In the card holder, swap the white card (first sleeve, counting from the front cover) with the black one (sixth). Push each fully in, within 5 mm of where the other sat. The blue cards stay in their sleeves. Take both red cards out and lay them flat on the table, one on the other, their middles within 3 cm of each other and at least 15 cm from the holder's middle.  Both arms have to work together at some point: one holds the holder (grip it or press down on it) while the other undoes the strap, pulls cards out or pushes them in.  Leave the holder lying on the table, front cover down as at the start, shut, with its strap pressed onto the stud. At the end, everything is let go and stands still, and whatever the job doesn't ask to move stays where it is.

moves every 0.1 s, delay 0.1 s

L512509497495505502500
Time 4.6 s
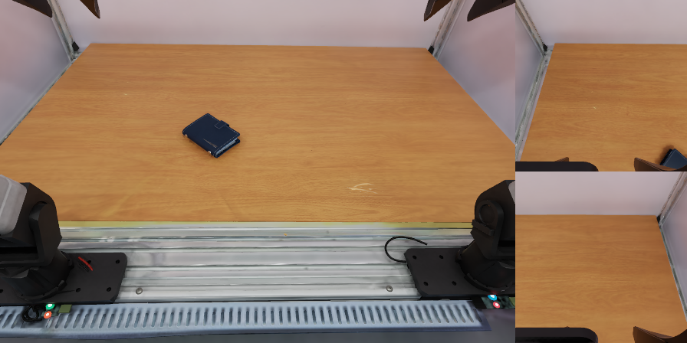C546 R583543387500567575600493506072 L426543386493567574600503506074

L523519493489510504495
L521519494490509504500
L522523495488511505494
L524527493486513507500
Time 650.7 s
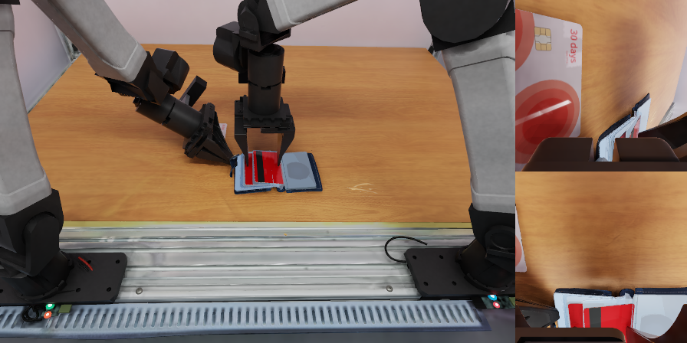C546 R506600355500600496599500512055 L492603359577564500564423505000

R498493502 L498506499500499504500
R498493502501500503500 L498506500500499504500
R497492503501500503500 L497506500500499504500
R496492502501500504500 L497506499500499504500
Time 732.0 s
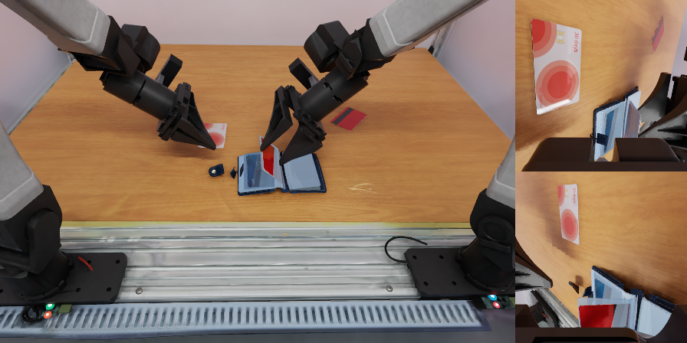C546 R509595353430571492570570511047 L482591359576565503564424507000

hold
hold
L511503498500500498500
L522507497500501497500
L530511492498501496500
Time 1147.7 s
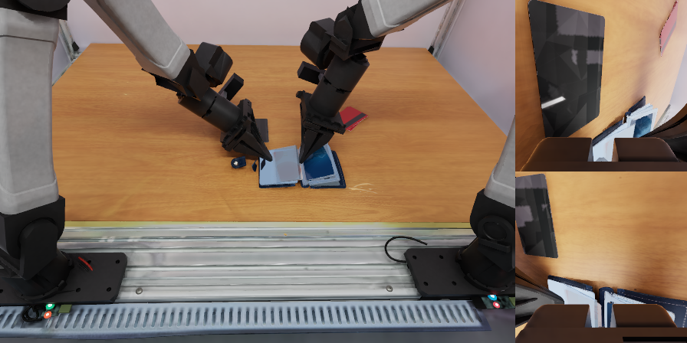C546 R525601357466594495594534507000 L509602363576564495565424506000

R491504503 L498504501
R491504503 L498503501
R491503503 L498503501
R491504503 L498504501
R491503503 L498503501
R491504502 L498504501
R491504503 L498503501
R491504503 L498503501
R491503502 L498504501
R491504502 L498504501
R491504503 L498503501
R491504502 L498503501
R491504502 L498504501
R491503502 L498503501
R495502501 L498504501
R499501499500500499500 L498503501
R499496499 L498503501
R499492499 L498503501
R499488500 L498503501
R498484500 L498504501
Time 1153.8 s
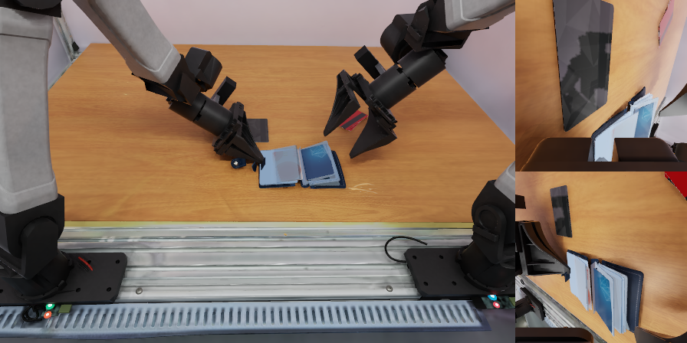C546 R540590356434575496575566507075 L506602360579560492561421505000

R491514498499500503500 L496507507501497503500
R490519492495500503500 L496507507501497504500
R492521485491500502500 L495507507501497504500
R493523480489500500500 L495507507501497504500
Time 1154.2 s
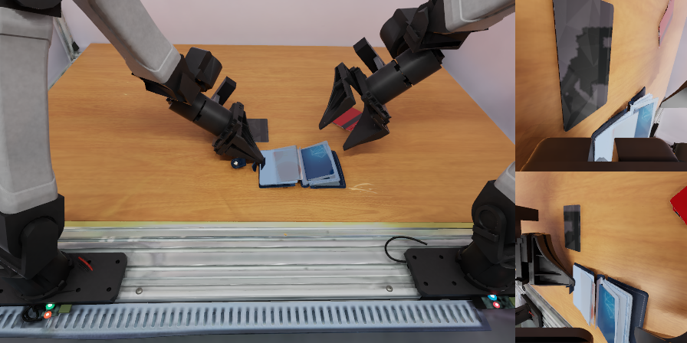C546 R538591362432573503573567513075 L506602360579560492561421505000

R495522481489500500500 L495507507501497504500
R495521482490500500500 L496506507501497503500
R497520482490500499500 L496507507501497504500
R498517481490500499500 L495507507501497504500
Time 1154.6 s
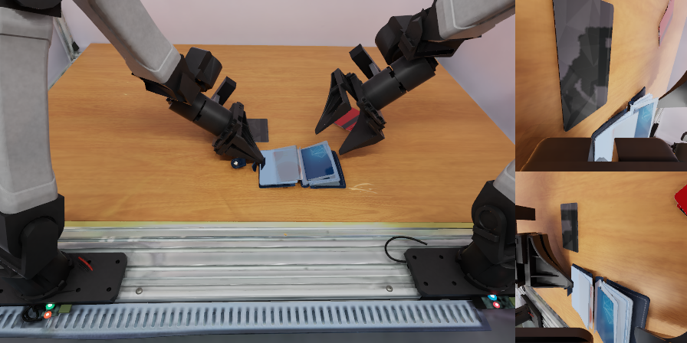C546 R537593361431573502572568513075 L506602360579560492561421505000

R495515482491500499500 L495507507501497504500
R492515483491500499500 L496507507501497504500
R490515483491500499500 L496507507501497503500
R490515483490500499500 L495507507501497504500
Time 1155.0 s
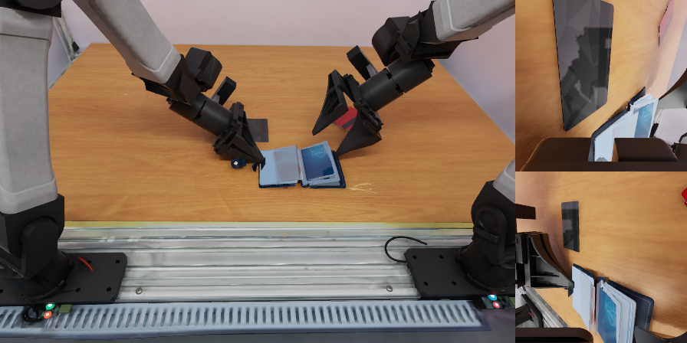C546 R535593361431572502572568513075 L506602360579560492561421505000

R491516483490500498500 L495507507501497504500
R491516483490500498500 L496506507501497504500
R494515485491501498500 L496507507501497504500
R496512486491501498500 L495507507501497504500
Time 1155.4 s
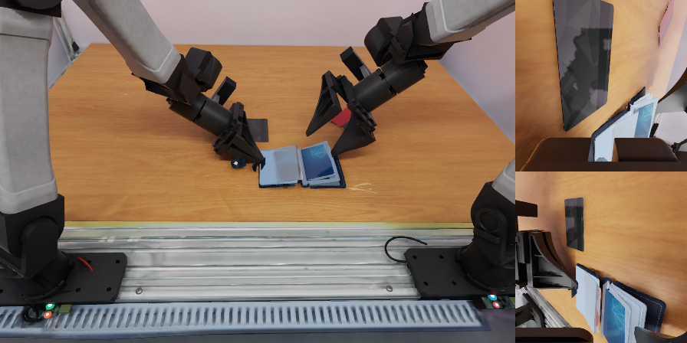C546 R533594360431572501571569513075 L506602360579560492561421505000

R496509485492500498500 L496507507501497504500
R496506485492500499500 L496507507501497504500
R495503486492499499500 L495507507501497504500
R495503486493499499500 L495507507501497504500
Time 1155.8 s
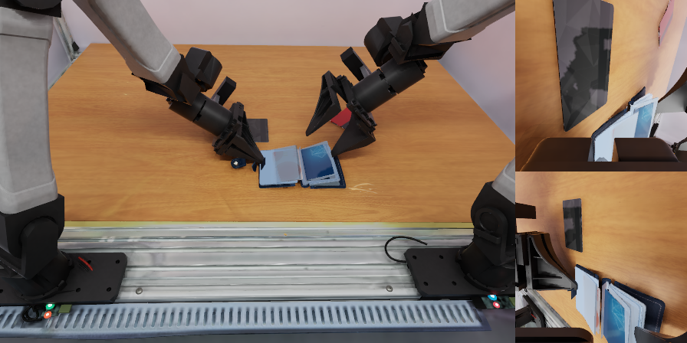C546 R533594360431573501572568511075 L506602360579560492561421505000

R495503487493499499500 L496507507501497504500
R496503489494500499500 L496507507501497504500
R496503489494500499500 L496507507501497504500
R496503490495500500500 L496507507501497504500
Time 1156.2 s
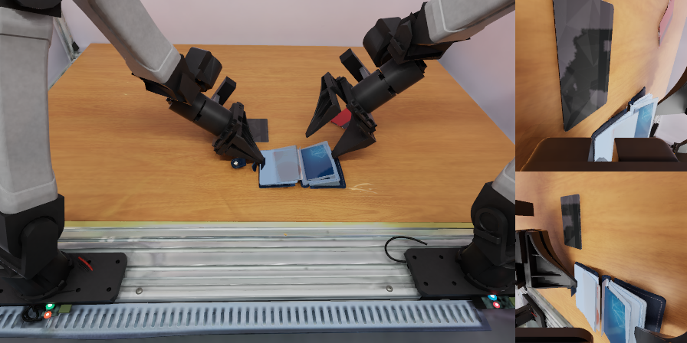C546 R533594359432573499573568510075 L506602360579560492561421505000

R496503490495500500500 L496507507501497504500
R496503490495499500500 L495507507501497504500
R496503490495499500500 L496507507501497504500
R496503491496499501500 L496506507501497504500
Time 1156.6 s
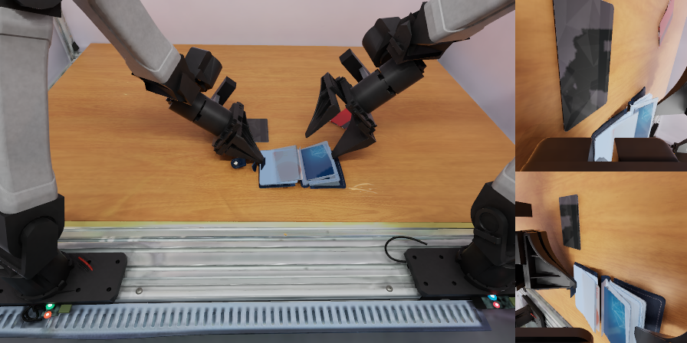C546 R533594359432574499573568509075 L506602360579560492561421505000

R496502492496499501500 L496507507501497504500
R497502491496499501500 L496507507501497504500
R496502491496499502500 L496507507501497504500
R496502491496499502500 L496507507501497504500
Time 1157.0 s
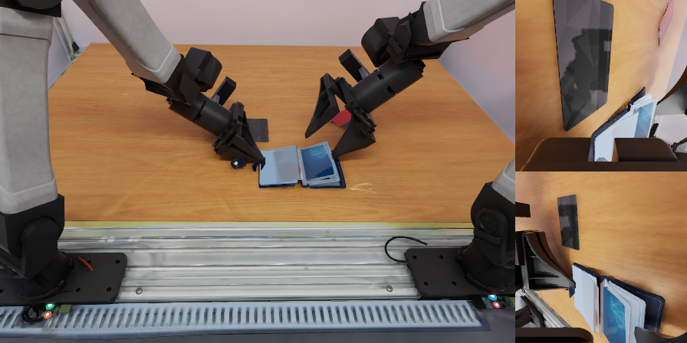C546 R533594359433574500574567509075 L506602360579560492561421505000

R497502491496499502500 L496507507501497504500
R497502491496499502500 L496507507501497504500
R497502491496498502500 L495507507501497504500
R497502491496499502500 L496507507501497504500
R497502491496499502500 L496507507501497504500
R500501491496499502500 L496507507501497504500
R503501491496499502500 L496507507501497504500
R506500492496498502500 L496507507501497504500
R509500492497498502500 L496507507501497504500
R511501500501499505500 L495507507501497504500
R513502504503500507500 L496507507501497504500
R516503504503500508500 L496507507501497504500
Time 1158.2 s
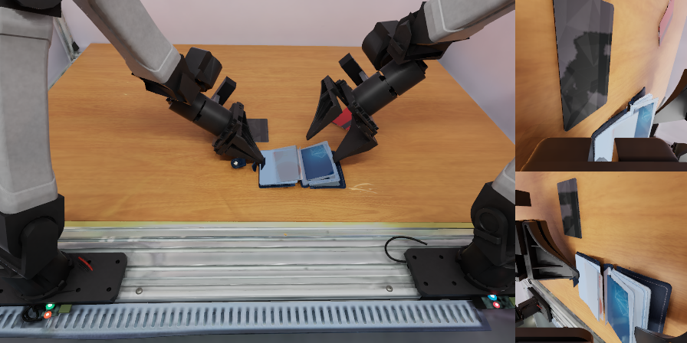C546 R533592356430571494571570505075 L506602360579560492561421505000

R516505503503500509500 L496507507501497504500
R515505503503499510500 L496507507501497504500
R515506502503499510500 L496507507501497504500
R512507502503499507500 L496507507501497504500
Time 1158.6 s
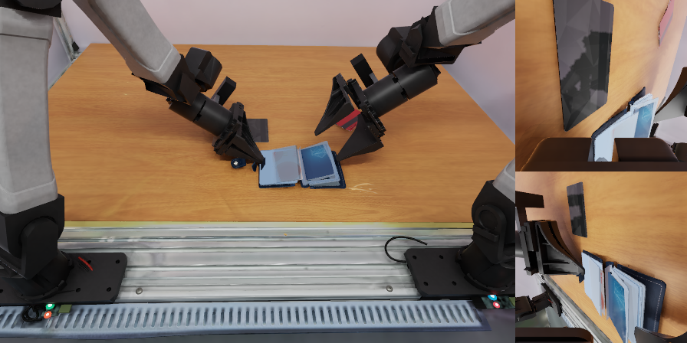C546 R535591356423563494563577505075 L506602360579560492561421505000

R510508502503500503500 L496506507501497504500
R508511502 L496507507501497504500
R508515503 L496507507501497504500
R508517503 L496507507501497504500
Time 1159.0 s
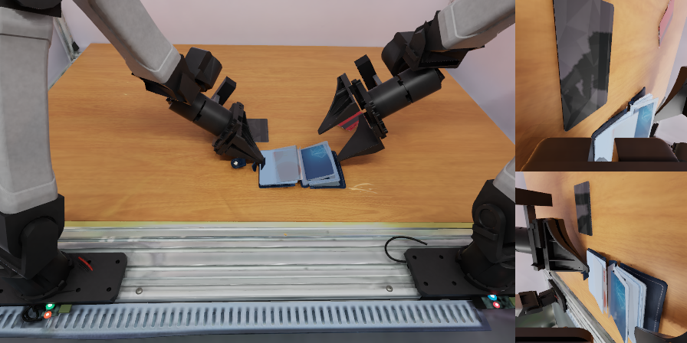C546 R536591356420559494559581506075 L506602360579560492561421505000

R507518503 L496506507501497504500
R507518502 L496507507501497504500
R507518502 L496507507501497504500
R507515502 L496507507501497504500
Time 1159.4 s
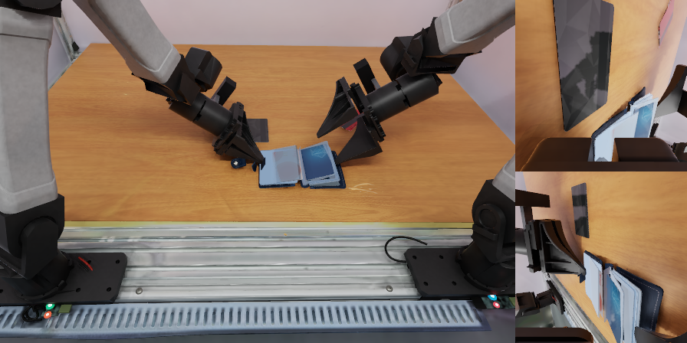C546 R536593356419559494559581507075 L506602360579560492561421505000

R508513502 L496507507501497504500
R508511502 L496507507501497504500
R508511502 L496507507501497504500
R508511502 L496507507501497504500
R508510503 L496507507501497504500
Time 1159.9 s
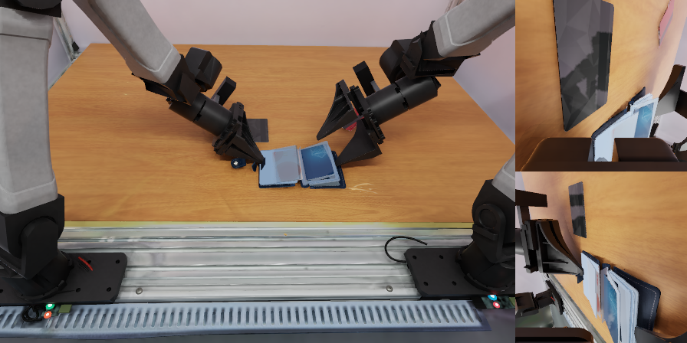C546 R536595356419559494559581507075 L506602360579560492561421505000

R507509502 L496507507501497504500
R505506502 L496507507501497504500
R504505502 L496507507501497504500
R502503501 L496507507501497504500
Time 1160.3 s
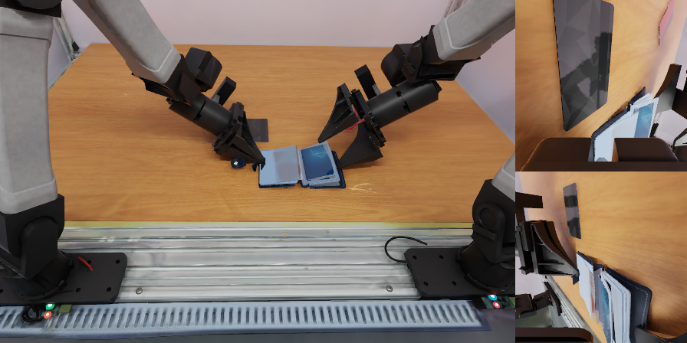C546 R537596356420559495559580506075 L506602360579560492561421505000

R502502501 L496507507501497504500
L496507507501497504500
L496506507501497504500
L496507507501497504500
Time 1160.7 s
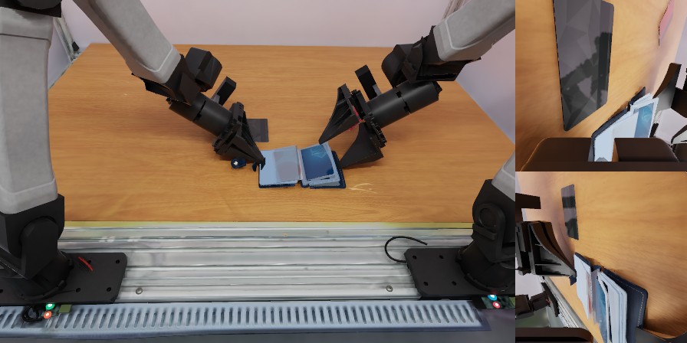C546 R537597356420560496560580507075 L506602360579560492561421505000

L496507507501497504500
R497499500 L496507507501497504500
R494499500 L496506507501497504500
R492499500 L496507507501497504500
R490499499 L496507507501497504500
R489498497 L496507507501497504500
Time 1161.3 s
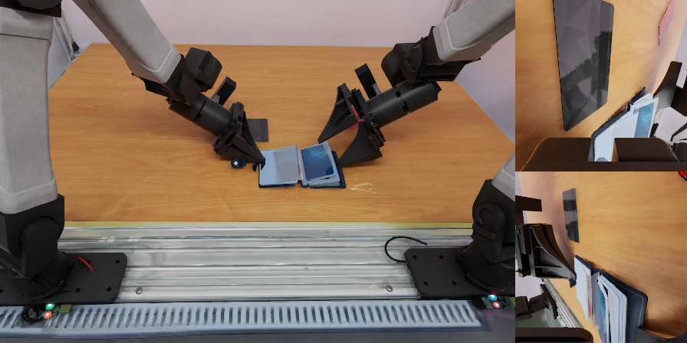C546 R537597357420560497560580508075 L506602360579560492561421505000

R488498496 L496507507501497504500
R488498497 L496507507501497504500
R488497497 L496507507501497504500
R491497496 L496507507501497504500
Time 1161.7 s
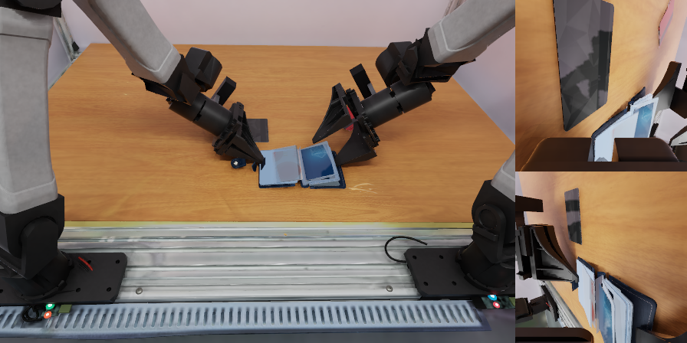C546 R534597358420560497560580508074 L506602360579560492561421505000

R493498496 L496507507501497504500
R494495497 L496507507501497504500
R494493497 L496507507501497504500
R494491497 L496507507501497504500
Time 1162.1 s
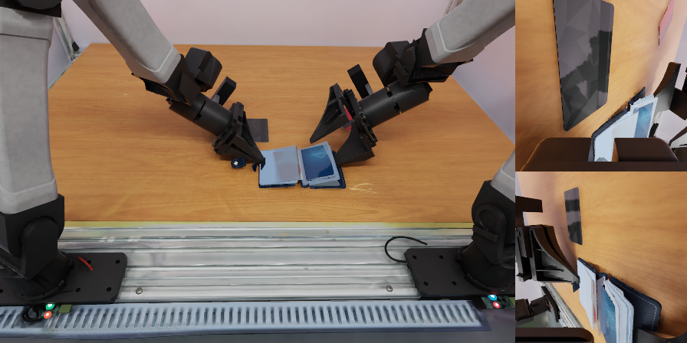C546 R533597357420560497560580507074 L506602360579560492561421505000

R494489497 L496507507501497504500
R494487497 L496507507501497504500
R494485498 L496507507501497504500
R494485501 L496507507501497504500
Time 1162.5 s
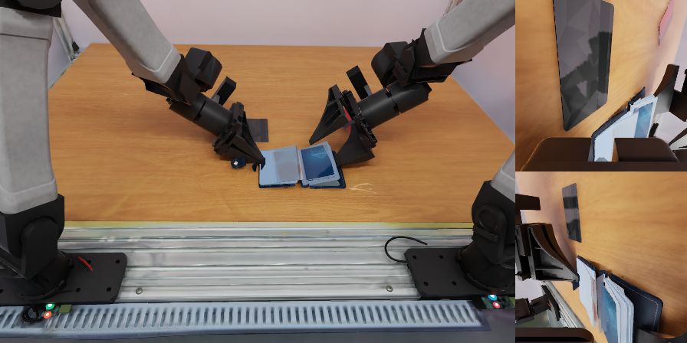C546 R533597356421561495561579505074 L506602360579560492561421505000

R494485502 L496507507501497504500
R494486503 L496507507501497504500
R494486503 L496507507501497504500
R495486503 L496507507501497504500
R494486503 L496507507501497504500
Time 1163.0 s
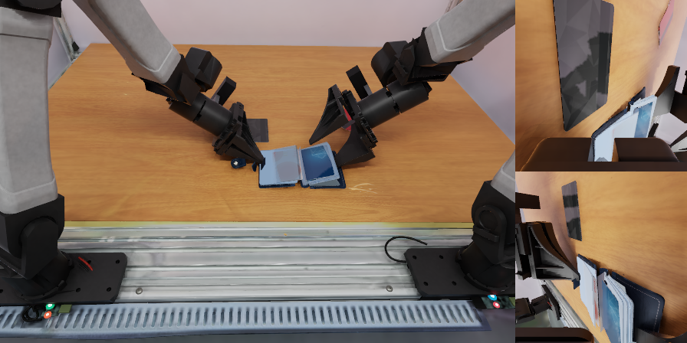C546 R533597356421561495561579505074 L506602360579560492561421505000

R495488504502500502500 L496507507502497504500
R496492505 L496507507502497504500
R498495504 L495507507501497504500
R499497502 L495507507501497504500
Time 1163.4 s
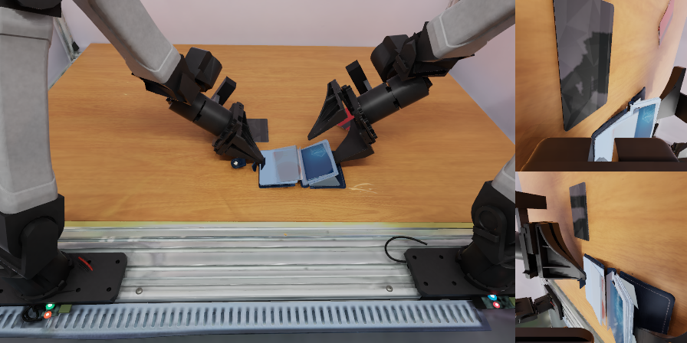C546 R532594356421561496561579506074 L506602360579560492561421505000

R499498501 L496506507501497504500
L496507507502497504500
L496507507502497504500
L496507507501497504500
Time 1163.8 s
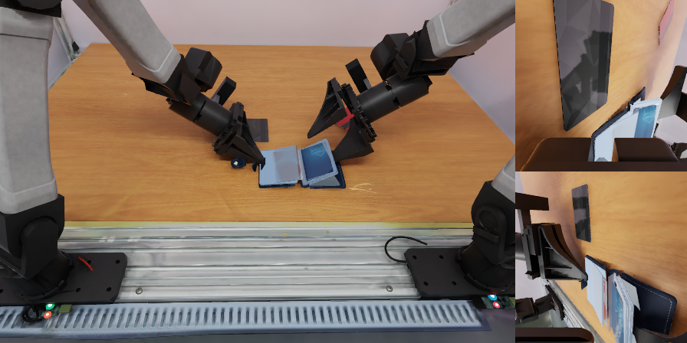C546 R532594357420560496560580506074 L506602360579560492561421505000

L495507507501497504500
L496506507502497504500
L496507507501497504500
R499496500 L496507507501497504500
R497493500501499499500 L496506507502497504500
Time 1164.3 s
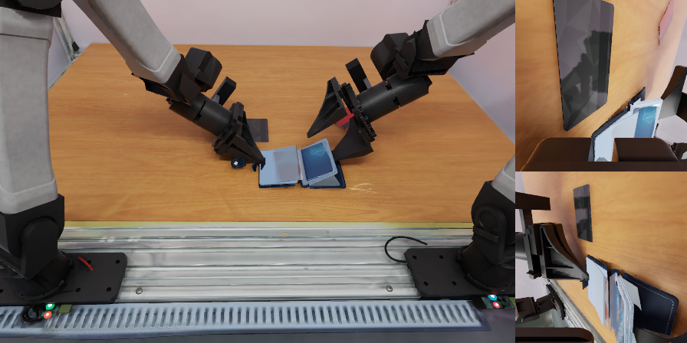C546 R531594357420560496560580506074 L506602360579560492561421505000

R495490500501500498500 L496507507502497504500
R494489501 L496507507501497504500
R493491501500501497500 L495507507501497504500
R492493501500501495500 L496507507501497504500
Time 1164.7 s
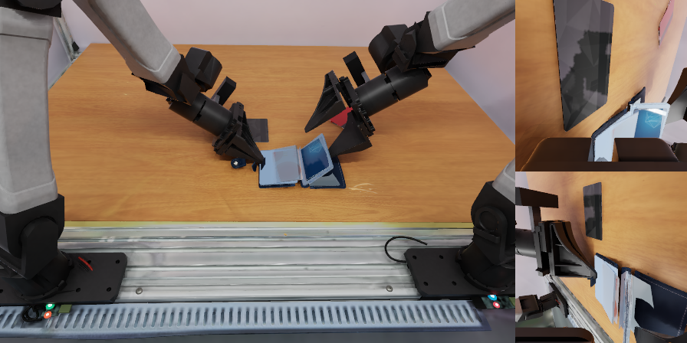C546 R529590356420560495559580507074 L506602360579560492561421505000

R491494501500501495500 L496507507501497504500
R491494502500502494500 L496507507501497504500
R491496503500502494500 L496506507502497504500
R490498503500502494500 L496507507502497504500
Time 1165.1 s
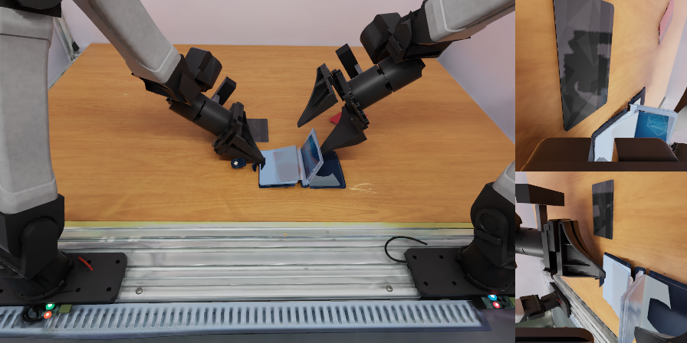C546 R526587356422562494562578508074 L506602360579560492561421505000

R489499503500502494500 L496507507501497504500
R489500502500503494500 L496507507501497504500
R489502502500503494500 L496507507501497504500
R488504503500503494500 L496507507502497504500
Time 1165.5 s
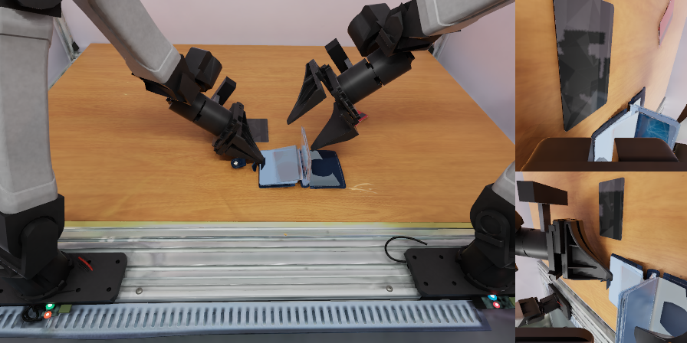C546 R522585356424565494564576508074 L506602360579560492561421505000

R487504505501503494500 L496507507502497504500
R487505506501503495500 L496507507501497504500
R492507506501503496500 L495507507501497504500
R494510506500503496500 L496507507501497504500
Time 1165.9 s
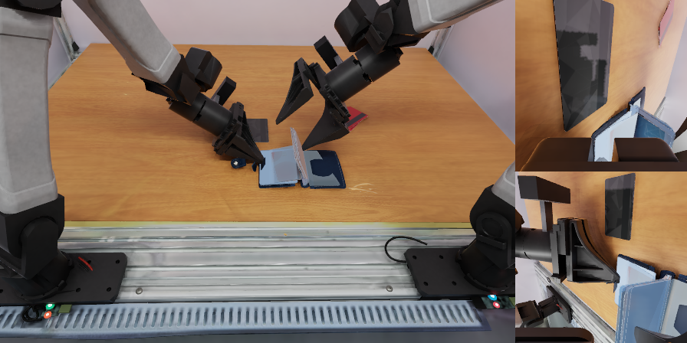C546 R517584355426567494567574508074 L506602360579560492561421505000

R495512505500502495500 L496507507502497504500
R494512505500502496500 L496506507502497504500
R494514505499502496500 L496507507501497504500
R494516504499502495500 L496507507501497504500
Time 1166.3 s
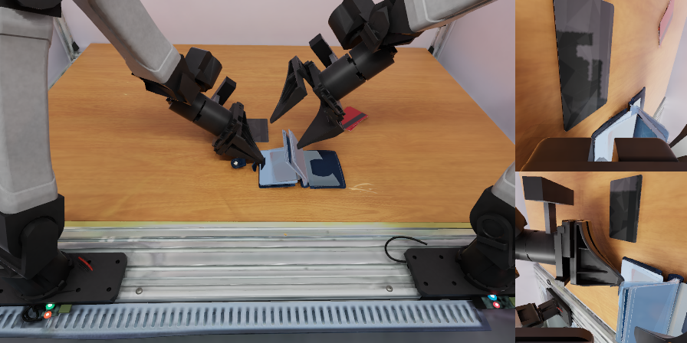C546 R515584355427568495567573509074 L506602360579560492561421505000

R494516504499502495500 L496507507501497504500
R496514504499502496500 L496507507502497504500
R499513505499502496500 L496507507502497504500
R501512505499502497500 L496507507501497504500
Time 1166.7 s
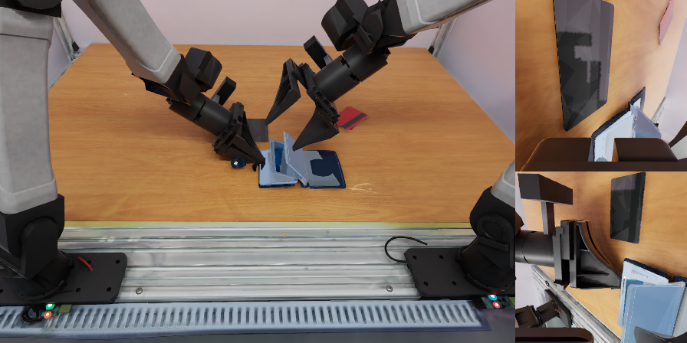C546 R513585355428569495568572509074 L506602360579560492561421505000

R501512505499502497500 L496507507501497504500
R501512504499502497500 L496507507501497504500
R501512504499501497500 L496507507502497504500
R501510503499501497500 L496507507502497504500
